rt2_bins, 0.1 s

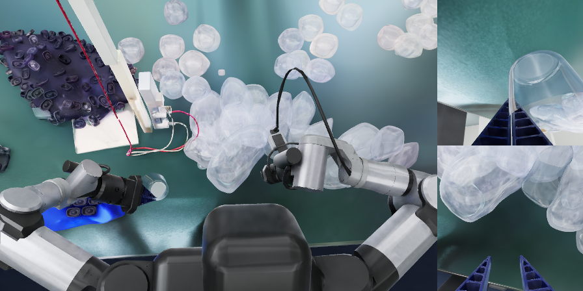R 312 -154 211, 23 14 -96, 26 -96 -8, 38. L 280 245 55, -3 -55 -83, 98 -18 9, 4. Camera 64 27 1197, 33 -1 -94, -4 -100 0

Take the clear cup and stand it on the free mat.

0 128 128 128 128 128 128 161 128 129 129 128 128 130 150
